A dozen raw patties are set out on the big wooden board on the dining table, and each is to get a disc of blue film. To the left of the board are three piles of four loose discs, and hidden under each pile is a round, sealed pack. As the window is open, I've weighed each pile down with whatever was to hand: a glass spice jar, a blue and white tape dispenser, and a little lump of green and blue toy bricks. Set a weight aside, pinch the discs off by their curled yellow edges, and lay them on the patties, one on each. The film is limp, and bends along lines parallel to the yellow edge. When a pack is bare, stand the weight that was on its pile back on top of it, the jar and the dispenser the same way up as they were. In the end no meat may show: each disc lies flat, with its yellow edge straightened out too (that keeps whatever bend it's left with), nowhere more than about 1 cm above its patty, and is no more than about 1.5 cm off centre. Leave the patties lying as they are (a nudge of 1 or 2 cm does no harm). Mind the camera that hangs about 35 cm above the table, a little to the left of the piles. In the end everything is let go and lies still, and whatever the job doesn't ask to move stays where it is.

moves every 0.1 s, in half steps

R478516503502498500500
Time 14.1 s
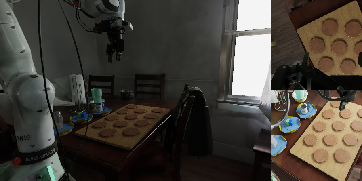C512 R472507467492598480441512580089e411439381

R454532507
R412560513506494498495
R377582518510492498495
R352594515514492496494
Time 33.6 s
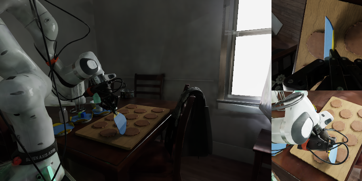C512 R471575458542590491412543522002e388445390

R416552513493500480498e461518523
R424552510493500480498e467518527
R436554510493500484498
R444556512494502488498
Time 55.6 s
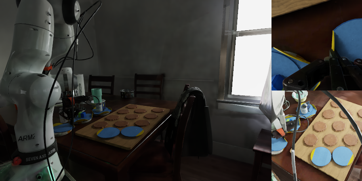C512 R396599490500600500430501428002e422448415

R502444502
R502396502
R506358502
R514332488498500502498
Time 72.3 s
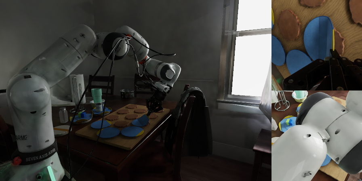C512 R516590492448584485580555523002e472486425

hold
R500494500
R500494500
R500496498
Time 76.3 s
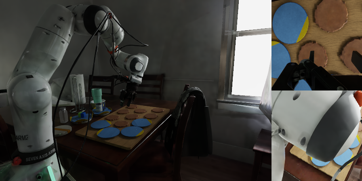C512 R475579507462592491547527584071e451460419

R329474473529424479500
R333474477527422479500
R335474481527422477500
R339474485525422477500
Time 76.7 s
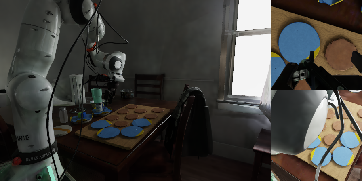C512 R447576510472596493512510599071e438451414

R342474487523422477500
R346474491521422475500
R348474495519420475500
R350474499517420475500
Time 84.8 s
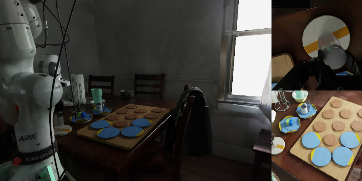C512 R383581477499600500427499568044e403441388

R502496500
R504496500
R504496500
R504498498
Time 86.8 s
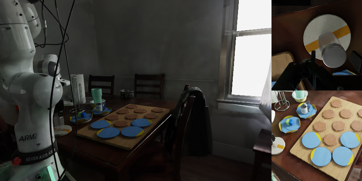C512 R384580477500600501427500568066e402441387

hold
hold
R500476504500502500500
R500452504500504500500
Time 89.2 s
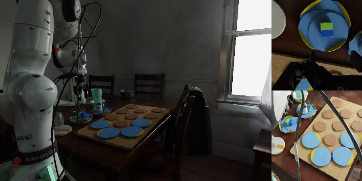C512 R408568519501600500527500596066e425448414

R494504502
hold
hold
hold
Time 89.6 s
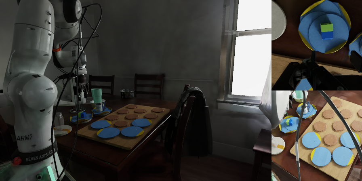C512 R407568519500600500527500596066e425448414

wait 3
R494522500500496500500
R486544504500492500500
R476586509500486500500
R468620515502482500500
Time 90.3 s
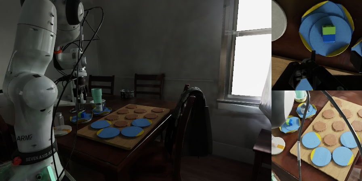C512 R405574519501600498523501597066e427450418

R474638515504486502500
R480646513504490502500
R492620510
R496594510
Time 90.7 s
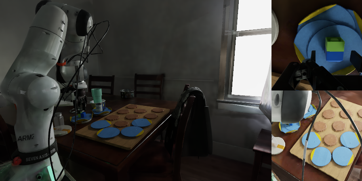C512 R403593519500600498519502598066e432458428

R498554512
R498524514
R498506514
R500500512506500498500
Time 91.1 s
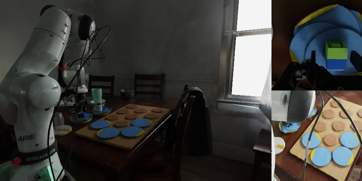C512 R402598520499600499519502598066e433461431

R500500508
hold
R504500498
R504500498
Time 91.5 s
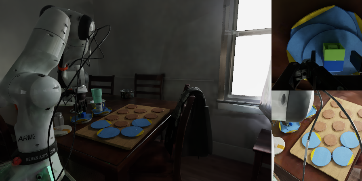C512 R402598521500600500519500598066e432461432

R504500496
R502498496
R500498496
R500498496
R500498496
R500498496
R500498496
R500498496
R500498496
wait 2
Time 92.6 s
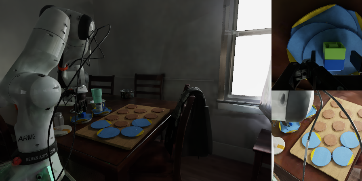C512 R402598521500600500519500598066e432461431

hold
hold
hold
hold
R500500500500500500460
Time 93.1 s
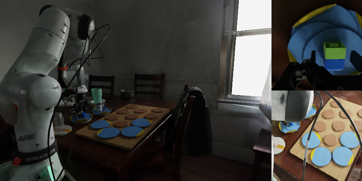C512 R403598521500600500518500598065e432461431

R500500500500500500460
R500500500500500500460
R500500500500500500460
R500500500500500500460
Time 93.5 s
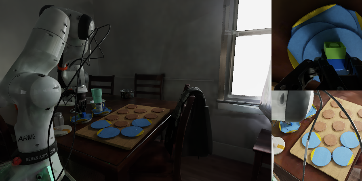C512 R403598521500600500518500598032e432461431

R500500500500500500468
R500500500500500500468
R500500500500500500468
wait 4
R498476500
R498452498
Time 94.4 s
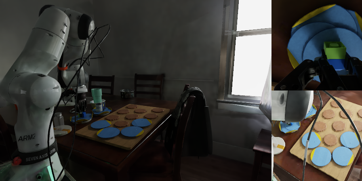C512 R402597521500600501518499598032e432460430

R461436481
R429430458
R390446432
R365464414494500498490
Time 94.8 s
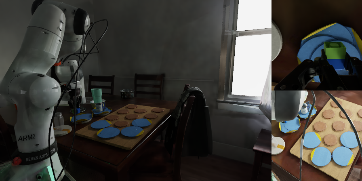C512 R391589518499600503518497598032e428456426

R355480407492502498490
R353488407494502498490
R377520424494502498490
R402548441
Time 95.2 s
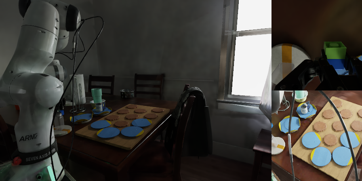C512 R369589504500600500517499598032e420453424

R445570468
R476586493
R492582508
R496574514e494542552
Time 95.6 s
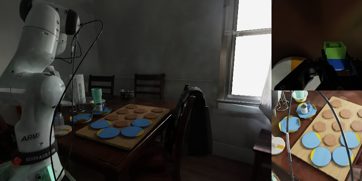C512 R365598500501600500518500598032e417456428

R495550516e491530538
R491530516
R487514518
R487506518
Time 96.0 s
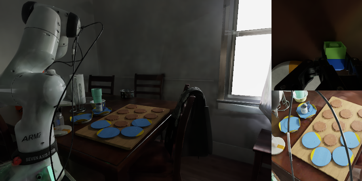C512 R365602500500600499519501598032e417458431

R489506518
R491508516
R492508514
R494510508
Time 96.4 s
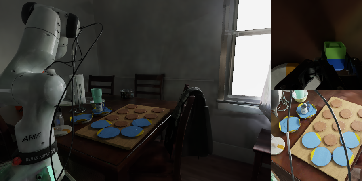C512 R364602501500600500518500598032e416459431

R498508504
R500504502
hold
hold
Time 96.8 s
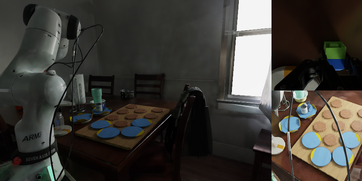C512 R364603502499600499519501598032e416460433

R504496498
R504496498
R504496498
R504496498
R504496498
R504496498
R504496496
R504496496
R502496498
R502496498
R502496498
hold
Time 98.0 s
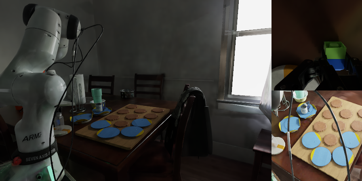C512 R364603502500600500519500598032e416460433

hold
hold
R498502496
R498502496
R500502496500500500526
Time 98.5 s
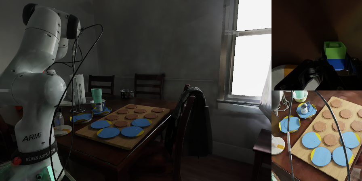C512 R364603502500600500518500598032e416459432

R500502498500500500526
R500500498500500500526
R500500500502500500517
R500500500502500500507
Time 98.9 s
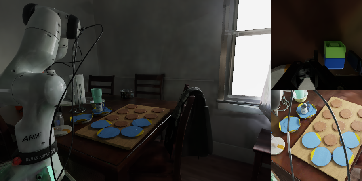C512 R364603502500600499518500598058e416459432

hold
hold
hold
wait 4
R500476502
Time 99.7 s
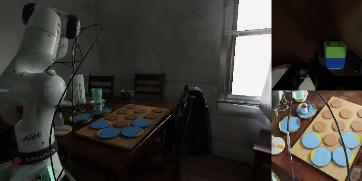C512 R364603502501600500518500598057e416459432

R502450504500498502500
R526424511500472500500
R553408516498446500500
R581424521494424498492
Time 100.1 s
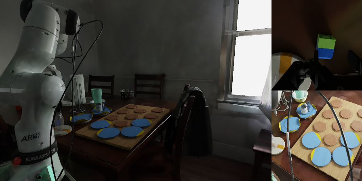C512 R367594505500600503502497600056e418455427

R597446523494410498492
R597468523492402500491
R593482523490400502500
R589486525490398502495
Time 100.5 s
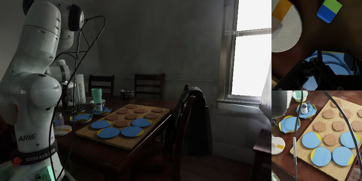C512 R383588510502600503456498590046e425453423

R585486529490396502500
R581484535492394502500e552514504
R579484543492394502500e556520510
R582484547494394502500
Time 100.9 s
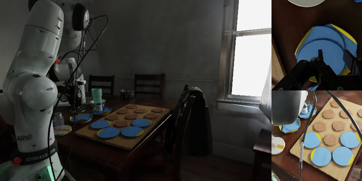C512 R397586514502600503417501556043e431453421

R582486549492394504500
R584488549492394504500
R586490551492394504500
R580510551494400506500
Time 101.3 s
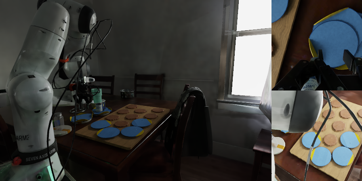C512 R411584520504600502400503507043e438456422

R576530550494406506500
R547560539494434508500
R521582527494462508500
R505582520494480508500
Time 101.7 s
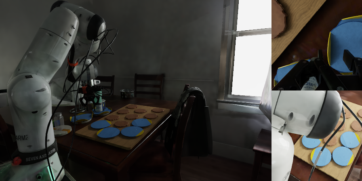C512 R419591522503600501403503476043e446462425

R497574520496490506500
R495548524498494506500e511538536
R497526526500496504500
R501510526
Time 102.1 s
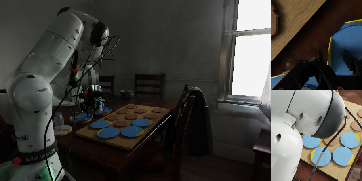C512 R418598522501600500404501474043e449466429

R503502524
R505502522
R505502520
R503504516
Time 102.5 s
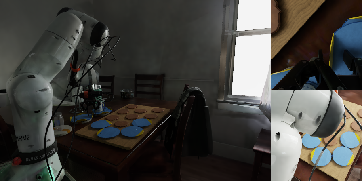C512 R419598524502600500404502473043e448467430

R498504510
R496506504
R496504500
R496500498
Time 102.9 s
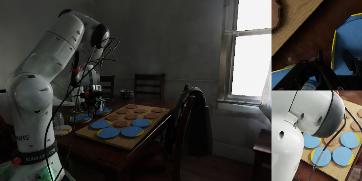C512 R419599525500600501404501472043e449468431

hold
R498496498
R500496498
R502498498
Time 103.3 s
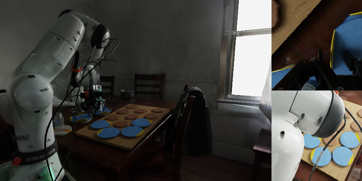C512 R418599525500600500404500472043e449468431

R502498496
R502498496
R502498496
R502498496
R502498496
R502498496
R502498496
R502498496
R502498496
R502498496
R502498496500500500460
R502498498500500500460
R502498498500500500460
